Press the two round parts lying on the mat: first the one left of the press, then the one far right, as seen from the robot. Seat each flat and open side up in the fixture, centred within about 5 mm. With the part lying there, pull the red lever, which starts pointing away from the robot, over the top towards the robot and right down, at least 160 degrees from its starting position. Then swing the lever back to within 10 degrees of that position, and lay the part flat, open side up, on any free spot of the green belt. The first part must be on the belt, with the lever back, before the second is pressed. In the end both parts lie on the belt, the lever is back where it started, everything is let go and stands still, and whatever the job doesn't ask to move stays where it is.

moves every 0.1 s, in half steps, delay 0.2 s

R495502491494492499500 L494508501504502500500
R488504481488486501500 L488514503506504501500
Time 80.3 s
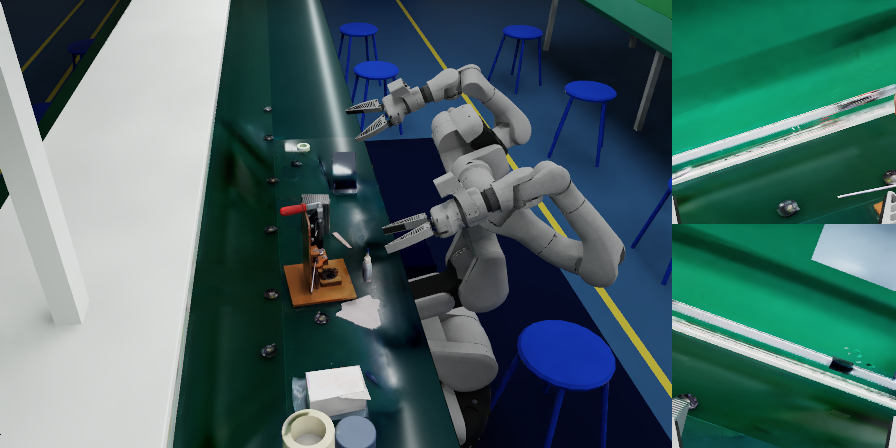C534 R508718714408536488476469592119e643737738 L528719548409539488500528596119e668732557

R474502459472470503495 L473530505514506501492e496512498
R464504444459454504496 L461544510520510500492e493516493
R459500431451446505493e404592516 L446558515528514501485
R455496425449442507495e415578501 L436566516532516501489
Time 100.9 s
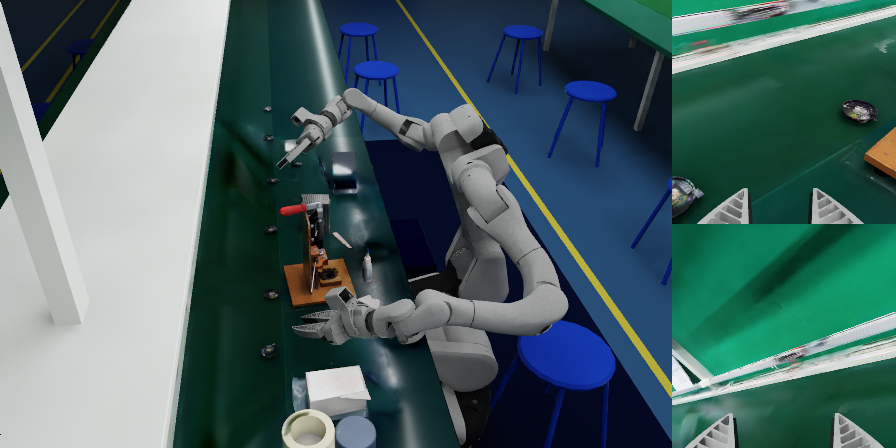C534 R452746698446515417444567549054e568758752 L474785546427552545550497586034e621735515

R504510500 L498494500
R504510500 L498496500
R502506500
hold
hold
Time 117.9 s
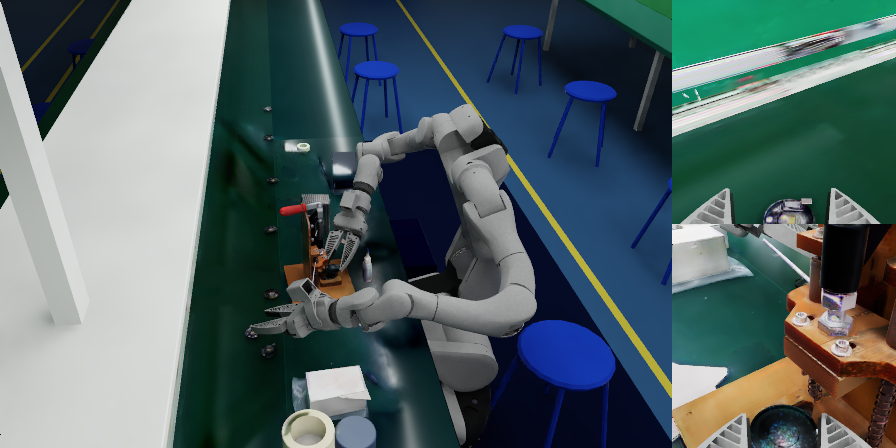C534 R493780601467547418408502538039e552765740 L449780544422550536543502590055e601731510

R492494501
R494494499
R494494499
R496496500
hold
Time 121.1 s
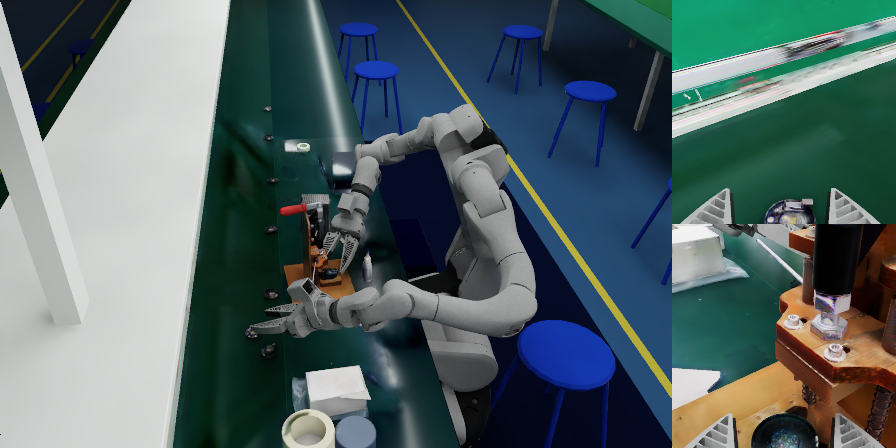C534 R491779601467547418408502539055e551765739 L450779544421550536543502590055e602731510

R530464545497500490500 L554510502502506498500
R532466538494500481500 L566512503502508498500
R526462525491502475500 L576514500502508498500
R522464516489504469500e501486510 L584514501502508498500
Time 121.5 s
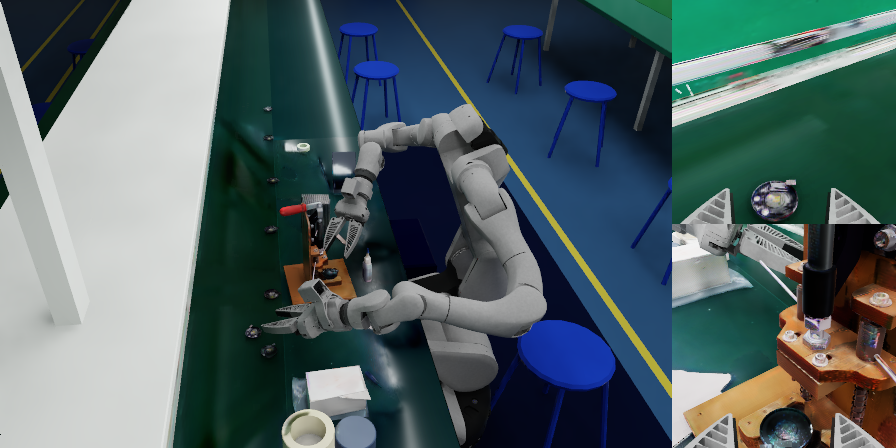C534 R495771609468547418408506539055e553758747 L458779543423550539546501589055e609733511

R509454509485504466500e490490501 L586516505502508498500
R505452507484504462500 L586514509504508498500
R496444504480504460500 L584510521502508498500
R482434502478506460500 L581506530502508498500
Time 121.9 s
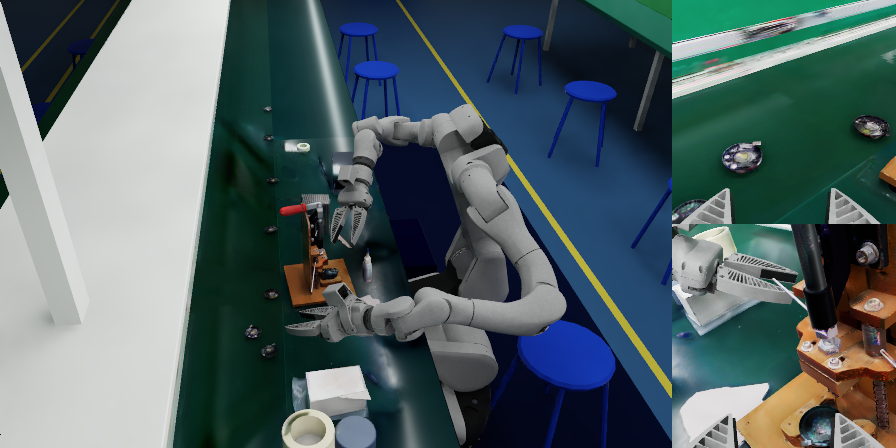C534 R501764611479546414413532538055e554754750 L474780543425550544551500586055e622735515

R459428506474506455500 L574502546500510498500
R441426510473506453500 L565500553500510498500e550488521
R424426516470506455500 L554496564500508498500
R418426520468506457500e458506474 L547492573500508500500
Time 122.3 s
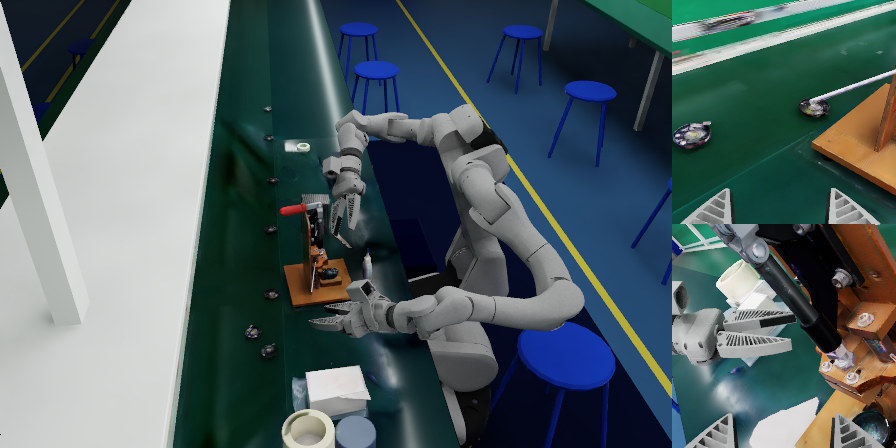C534 R499755612491536407431565532055e551751750 L489780550429550549556499583055e633735520

R412424519468504457500e453510467 L538490576498506500500
R412424517468504457500 L532488578498506498500
R404420514468504461500 L528488579
R404422512468504461500 L524488579500506498500
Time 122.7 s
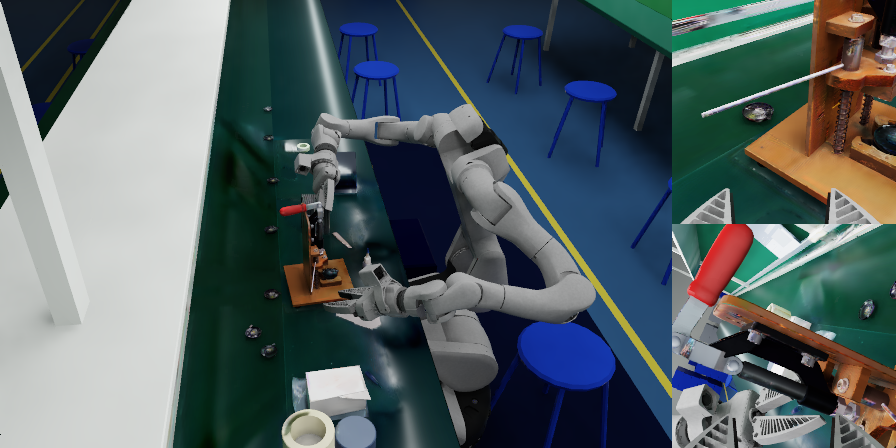C534 R485745615498518402461590517055e544753746 L497778564431551552560500580055e640734523

R417426481471504467500 L523488573
R426434452477504471500 L519488566498504500500
R454450421486502484500 L516490558e502490498
R476462405494502497500 L515490550498504500500e498490496
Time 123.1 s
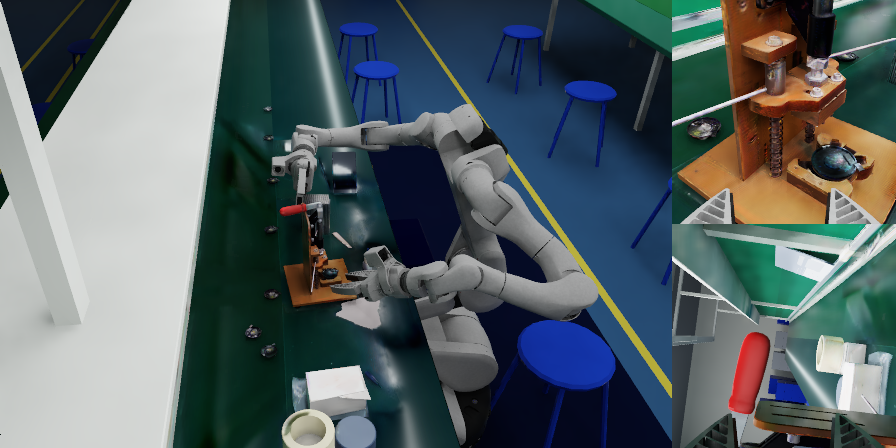C534 R469735614498498400489599499055e535754738 L502776579434552554563499578055e642734524

R492472405 L514496540
R497476411 L509496531
R499478436500500504480 L504494522500502500500
R498478458500500504480 L505496515
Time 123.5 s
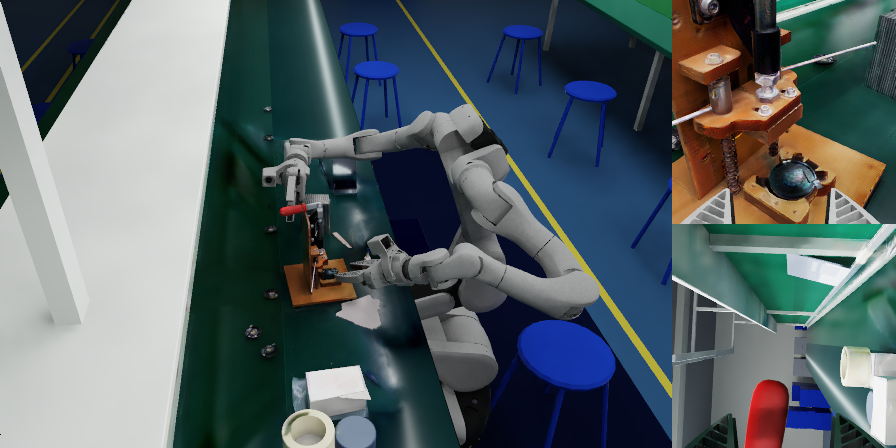C534 R465732597496494400495600495055e529757728 L504774588435552555564500577055e642733524

R498484480500500504491 L501498508
R499496490 L500498504
R498496496
R498496498
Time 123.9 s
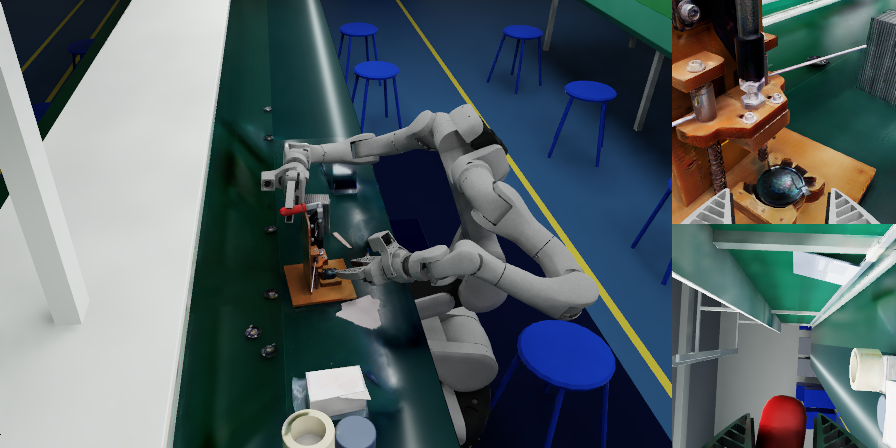C534 R465729590497493400495600493035e527758723 L505774590435552555565499576055e642733524

R498496498
R498496498
R498496498
R498496498
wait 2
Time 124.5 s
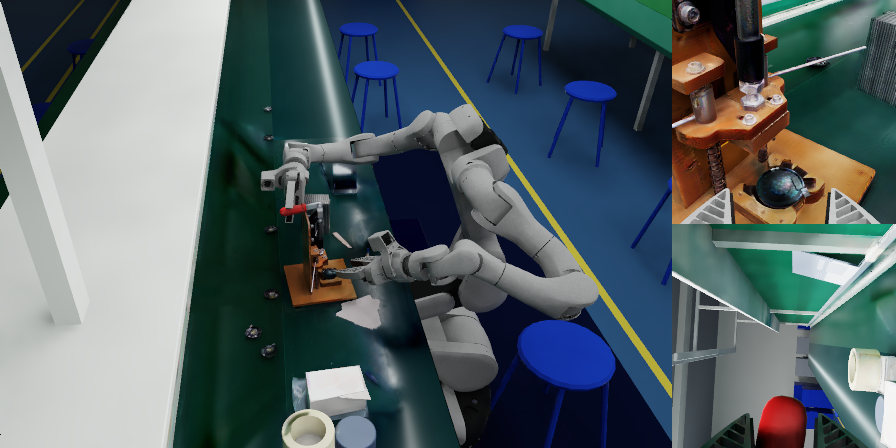C534 R465729590497494400494600494035e526758723 L505774590435552556565500576055e642733524

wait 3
R502484500500502518495
R506472501500502536495
R522452504498500556500
R532444505499500568500
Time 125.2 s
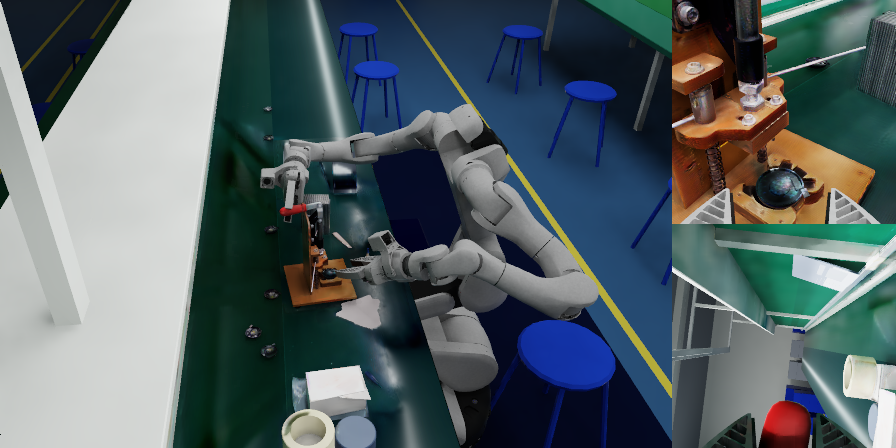C534 R464728590496495400485599495033e526757723 L505774590435552556565500576055e642733524

R549442509500500582500
R563446511499500592500e513522487
R581466512498498594500e529538491
R566492505498496558500
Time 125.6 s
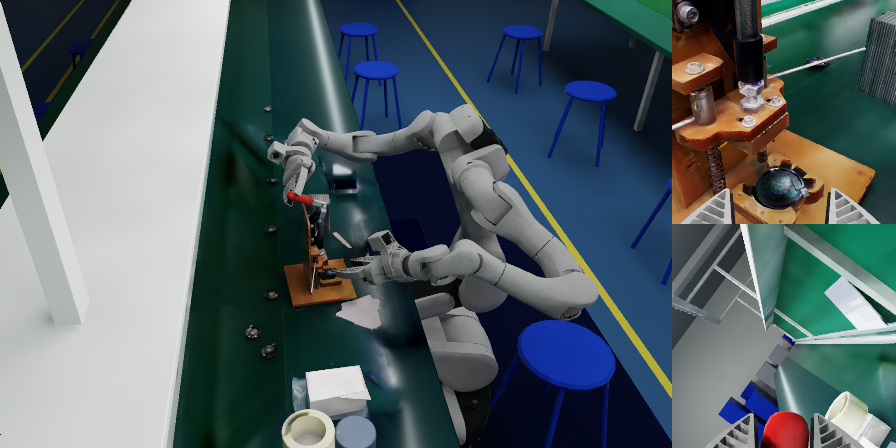C534 R468714591496494400434575498031e525756723 L505774590435552556565500576055e642733524

R572496507500498562500
R545498509501500548500
R563508511500500560500
R543518508501502550500
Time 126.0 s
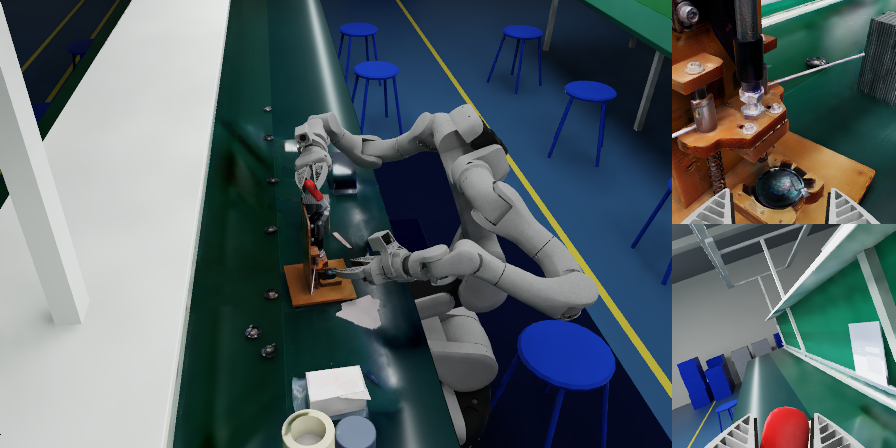C534 R480706593500493400405532498031e529761723 L505774590435552556565500576055e642733524

R577522512501498570500e565534531
R575540518501502593500e591542537
R567540509499498564500
R567554509501498566500
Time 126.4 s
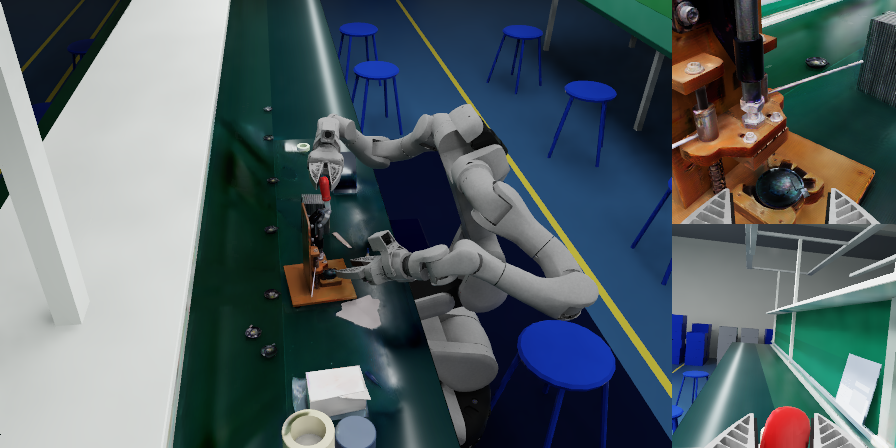C534 R491705596500493400402481501031e538765729 L505774590435552556565500576055e642733524

R555568512503502589500
R561582510502500597500
R542582506502500583500
R528578505501500570500
